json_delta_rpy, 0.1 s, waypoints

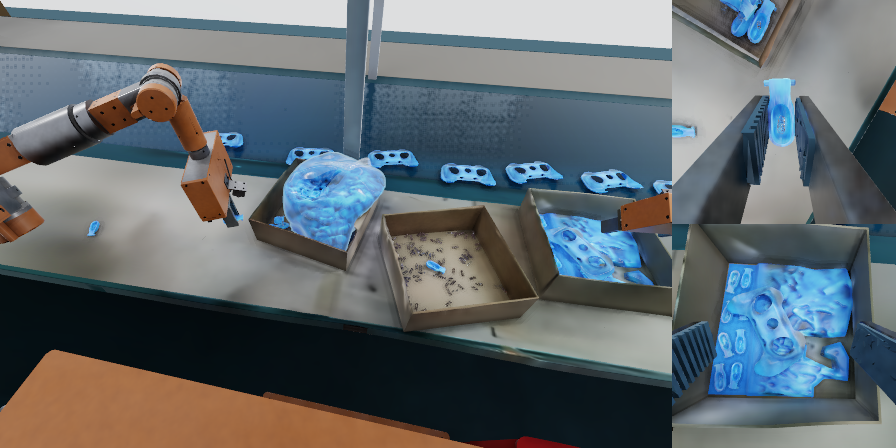R 550 -461 156, 54 1 -84, 7 -100 4, 88. L 469 320 104, -1 -12 -99, -94 -34 5, 16. Base. Head 11 49. Camera 59 14 605, 65 13 -75, 20 -98 0

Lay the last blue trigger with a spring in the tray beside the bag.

{"right": {"position": {"x": 0.2, "y": -0.9, "z": 0.6}, "rotation": {"roll": -0.2, "pitch": -0.1, "yaw": -0.2}}, "left": {"position": {"x": 36.1, "y": -36.8, "z": 15.1}, "rotation": {"roll": -4.4, "pitch": -2.6, "yaw": -14.4}, "grip": 0.11}, "head": {"pan": -0.1, "tilt": -0.1}}
